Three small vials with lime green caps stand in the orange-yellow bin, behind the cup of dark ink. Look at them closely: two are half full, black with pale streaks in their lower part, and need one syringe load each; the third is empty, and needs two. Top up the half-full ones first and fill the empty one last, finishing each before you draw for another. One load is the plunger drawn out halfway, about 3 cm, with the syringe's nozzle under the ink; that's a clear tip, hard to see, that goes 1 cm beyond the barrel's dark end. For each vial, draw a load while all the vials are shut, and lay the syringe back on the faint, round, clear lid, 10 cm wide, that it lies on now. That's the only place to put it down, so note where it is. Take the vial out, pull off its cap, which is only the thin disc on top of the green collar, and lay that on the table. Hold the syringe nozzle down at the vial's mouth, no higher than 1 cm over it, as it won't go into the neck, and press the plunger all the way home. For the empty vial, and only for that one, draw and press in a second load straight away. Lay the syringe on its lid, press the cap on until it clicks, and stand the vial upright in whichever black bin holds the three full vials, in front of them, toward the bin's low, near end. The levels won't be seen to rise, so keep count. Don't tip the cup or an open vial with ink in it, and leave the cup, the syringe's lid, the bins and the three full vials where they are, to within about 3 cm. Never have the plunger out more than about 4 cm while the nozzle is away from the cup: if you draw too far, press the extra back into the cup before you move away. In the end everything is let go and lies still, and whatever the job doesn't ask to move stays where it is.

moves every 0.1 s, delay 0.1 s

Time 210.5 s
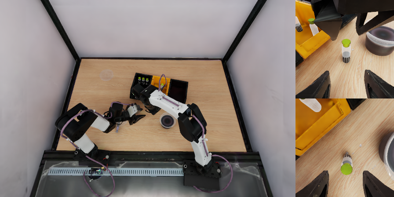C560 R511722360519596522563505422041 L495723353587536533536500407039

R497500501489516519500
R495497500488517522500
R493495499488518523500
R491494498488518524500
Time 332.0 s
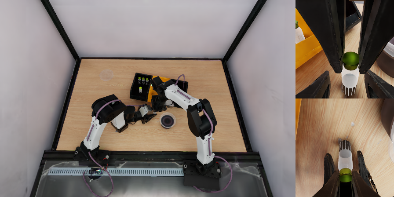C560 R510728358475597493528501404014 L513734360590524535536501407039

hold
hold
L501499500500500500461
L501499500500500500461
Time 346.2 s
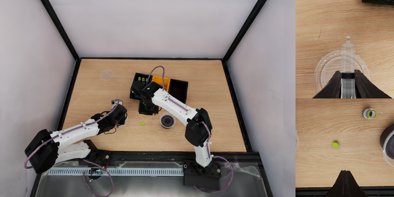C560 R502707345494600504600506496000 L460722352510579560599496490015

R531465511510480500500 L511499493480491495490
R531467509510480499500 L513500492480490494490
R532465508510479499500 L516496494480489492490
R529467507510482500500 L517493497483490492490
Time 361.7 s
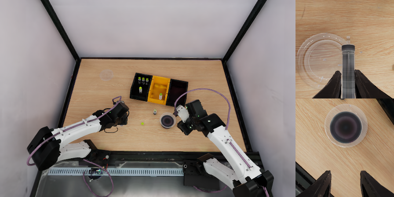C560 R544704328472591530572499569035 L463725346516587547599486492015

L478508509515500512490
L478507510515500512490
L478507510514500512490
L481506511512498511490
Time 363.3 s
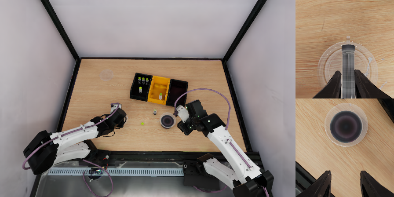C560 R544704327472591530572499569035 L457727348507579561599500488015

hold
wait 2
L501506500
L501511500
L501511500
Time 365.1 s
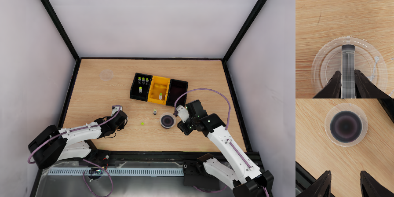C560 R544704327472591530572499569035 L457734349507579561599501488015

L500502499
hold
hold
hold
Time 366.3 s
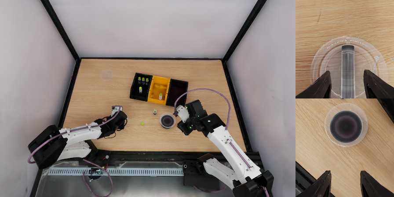C560 R544704327472591530572499569035 L457735348507579561599500489037

L500481501
L501474503
L508471503499501499493
L512474500496501500493
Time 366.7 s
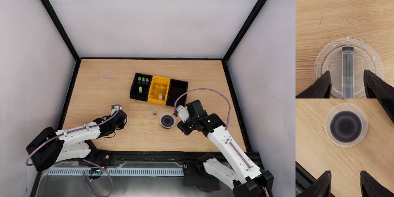C560 R544704327472591530572499569035 L457731348507579561599500489036

L522481496489502502494
L529488491483502504500
L536495488478502505500
L538498485476502505500
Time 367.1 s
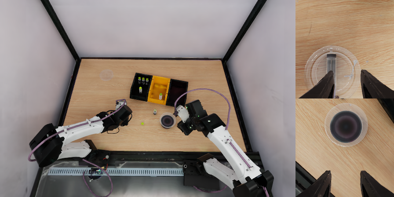C560 R544704327472591530572499569035 L467724349507585552599500486030

L525500486481501504500
L525500484481501504500
L525500483480501504500
L524498486483501503500
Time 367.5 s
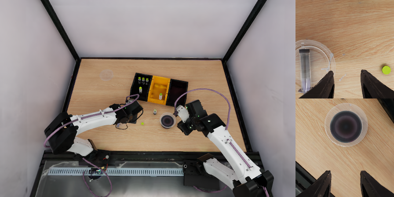C560 R544704327472591530572499569035 L476725347506592538599500484030

L524498487483501503500
L517499486484501503500
L518499487484501504500
L515500488486502503500
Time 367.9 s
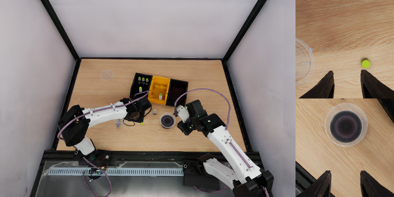C560 R544704327472591530572499569035 L485725345505597524599500483030

L510501489488501503500
L506502490491501503500
L505502491493501503500
L505502492494501502500
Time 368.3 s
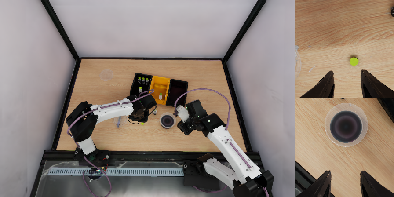C560 R544704327472591530572499569035 L490726344504599515598499482030

L506502493494501501500
L506502495494500501500
L505501495495500501500
L503499496496500501500
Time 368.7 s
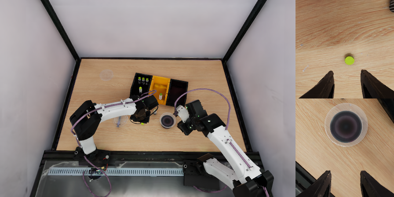C560 R544704327472591530572499569035 L492728343503599511598499482030

L500497496
L500496496
L499496497
L499496497
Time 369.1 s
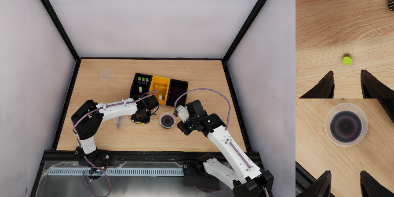C560 R544704327472591530572499569035 L493728343503599510598499482030

L499497497
L499498497
L499500498
hold
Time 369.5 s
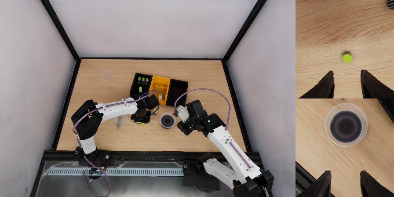C560 R544704327472591530572499569035 L493727342503600508598499482030

hold
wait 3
L500507501
L501513501
L500520501
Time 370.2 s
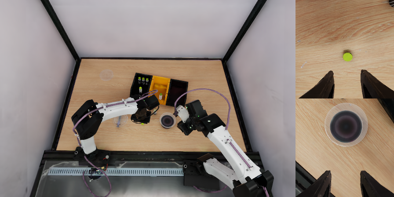C560 R544704327472591530572499569035 L492728342502600508598500482030

L499525500
L498524499
L499521500
L500517500
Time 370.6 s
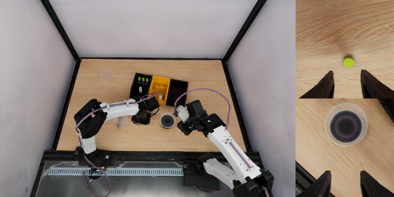C560 R544704327472591530572499569035 L492733342501600507598500482030

L499516500
L498515499
L498516499
L498516499
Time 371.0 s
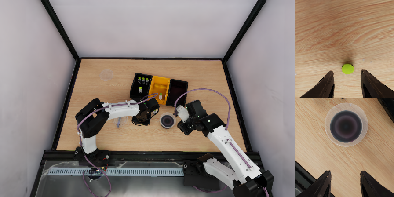C560 R544704327472591530572499569035 L493736342502600508598500482030

L498514499
L497511499
L497508499
L497506498
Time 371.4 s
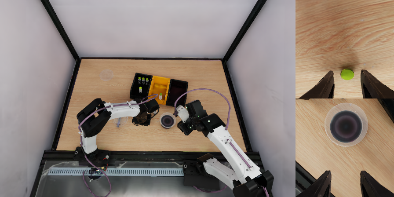C560 R544704327472591530572499569035 L493738342502600508598500482030

L496506498
L496506498
L496505498
L499503499
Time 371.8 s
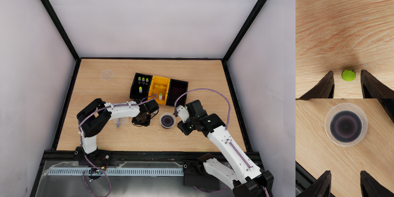C560 R544704327472591530572499569035 L492739342502600507598500482030

hold
hold
hold
hold
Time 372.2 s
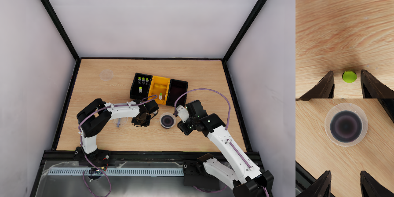C560 R544704327472591530572499569035 L492740342502600508598499482030

hold
L499500500500500501470
L499500500500500501470
L499500500500500501485
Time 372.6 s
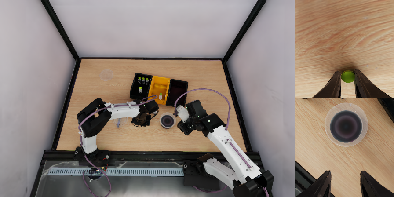C560 R544704327472591530572499569035 L492740342502600508598499482015

L499500500500500501486
L499500500500500501486
L500500501501500500486
L500487501
L500474501
L501457502
L502440503
L509431508502500498490
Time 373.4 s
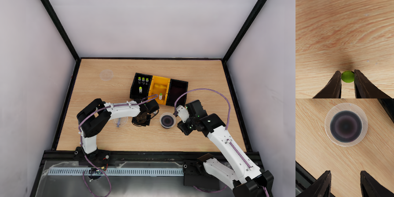C560 R544704327472591530572499569035 L492737342500600507598501482015

L511430511
L516448518
L518469522
L510490516498500504490
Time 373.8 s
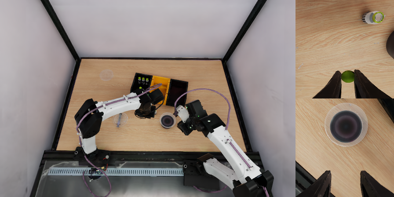C560 R544704327472591530572499569035 L501717347506599511598496481015

L509501517497501505490
L509499518498501504490
L515493524
L514495523
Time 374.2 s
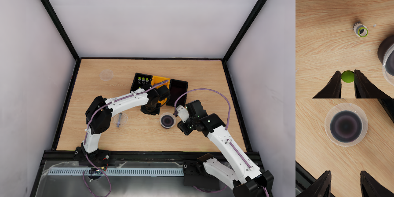C560 R544704327472591530572499569035 L508718352503600508598499481015

L508498519
L504498516
L504498515
L501496513
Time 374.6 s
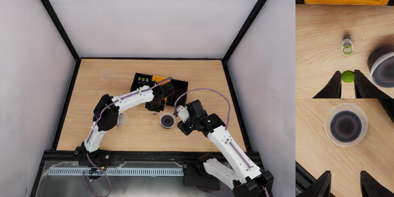C560 R544704327472591530572499569035 L512719356502600508598499481015

L499498511
L497500510
L497502510
L498504510
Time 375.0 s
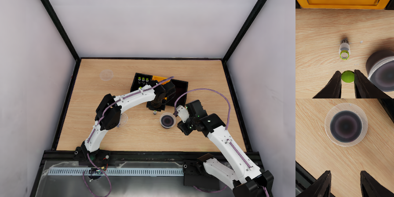C560 R544704327472591530572499569035 L513720357501600508598500481015

L499502510
L499500510
L498499509
L498497509
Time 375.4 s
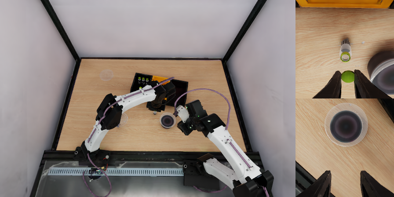C560 R544704327472591530572499569035 L513722357500600507598501481015

L498497509
L498497509
L498497508
L500497506
L502497503
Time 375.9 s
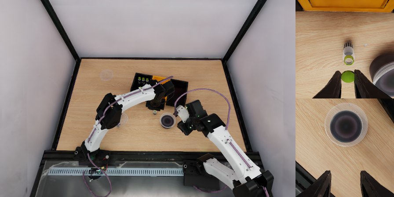C560 R544704327472591530572499569035 L512722359500600507598501481015

L502497501
L502497501
L501498501
L501498500
hold
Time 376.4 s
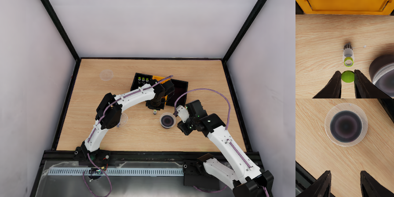C560 R544704327472591530572499569035 L512721359501600508598500481015

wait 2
L500502500
L501505501501500499490
L500508502
L499511501
L497513499
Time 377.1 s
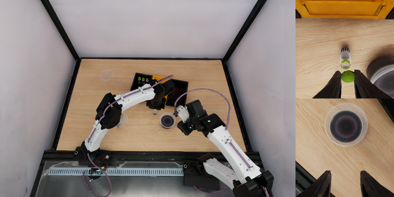C560 R544704327472591530572499569035 L513722360503600509598499481015

L496510499
L496508498
L495507498
L494508497
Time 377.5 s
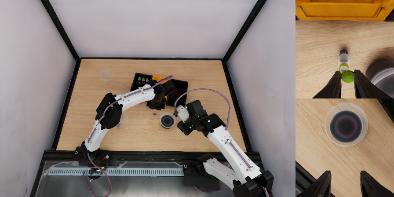C560 R544704327472591530572499569035 L514723360504599510598498481015

L494508497
L494507497
L494505497
L497502499
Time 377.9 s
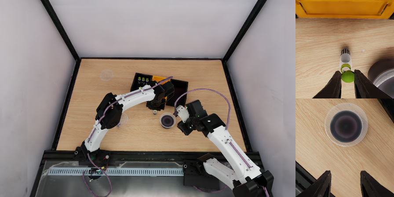C560 R544704327472591530572499569035 L513724360503600509598499481015

L498501499
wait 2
L500500500
L499501500
L499503500
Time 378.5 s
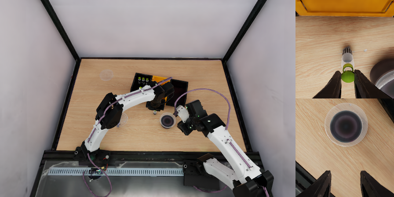C560 R544704327472591530572499569035 L512725359502600508598500480015

L499504500500499501490
L500504501
L500504501499499501490
L500504500
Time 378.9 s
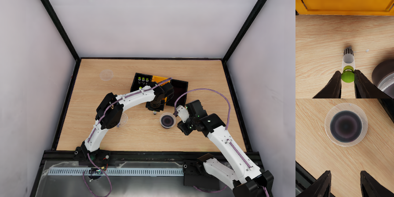C560 R544704327472591530572499569035 L512726359501600508598500480015

L501504500
L501504500
L501504500
L501504500
L501504501
L501503501
L501503500
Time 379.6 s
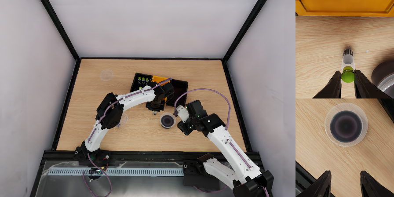C560 R544704327472591530572499569035 L512726360501600508598500481015

L500503500
L500503499
L499503499
L499503499
L499503499
L499503498
L499503498
L497506497498500502490
L495509496497501503490
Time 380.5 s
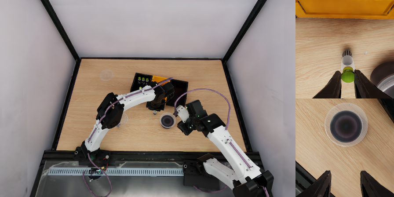C560 R544704327472591530572499569035 L513726360501600508598500481015

L493513494496501504490
L491518492495501505490
L489521490494501507490
L487528488492501509490
L484534486491501511490
L481541483489501512490
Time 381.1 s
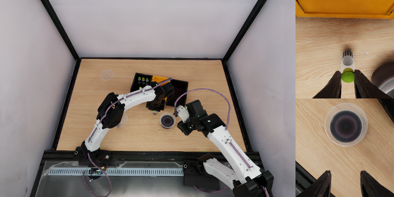C560 R544704327472591530572499569035 L512727360501600507598501481015

L481540484490501512490
L481540484490501512490
L485531487493501509490
L489521490495501506490
L492514493497501504490
L495506496499501502490
L497502497500501501490
L498498499501501500490
L498498498
L498498498
L498498498
L498498498
L498498498
L498498498
L498498498
L498498498
L498498498
L498498498
L498498498
L498498498
L498498498
L498485498
L498471498
L498451498501501499490
L499434499502501498490
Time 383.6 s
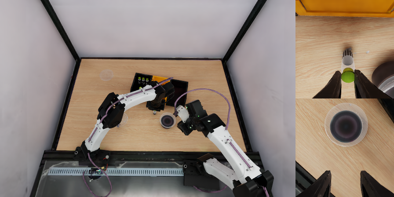C560 R544704327472591530572499569035 L513724360500600507598502481015

L495423503505502494490
L489422505507502492490
L477439515506502495490
L472445524507503495490
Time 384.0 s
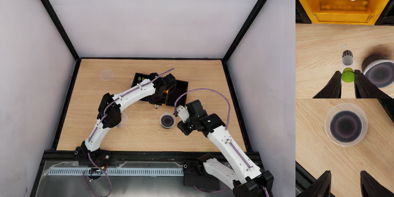C560 R544704327472591530572499569035 L513711363503599509598498482015

L473450530507504494490
L473458532507504495490
L474464532507505495490
L476470533507506496490
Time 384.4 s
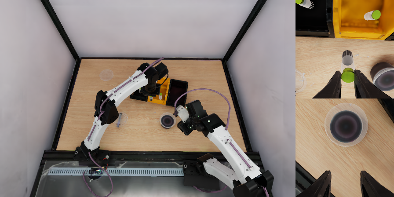C560 R544704327472591530572499569035 L505704374505599512599497484015

L484476521505506497490
L486482523505507497490
L487491523504507498490
L485496527504506498490
